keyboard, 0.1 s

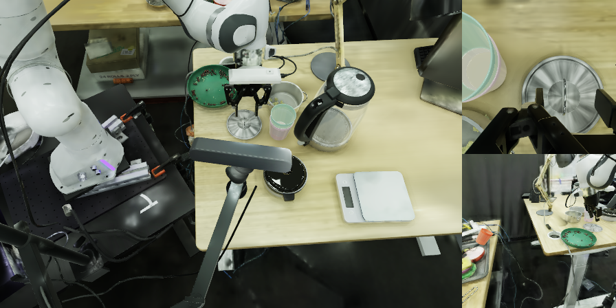R 54 768 535, 0 92 -40, -100 -2 -4, 58. Camera 836, 1 89 45, 100 -1 0

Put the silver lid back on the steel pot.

> f5 x22
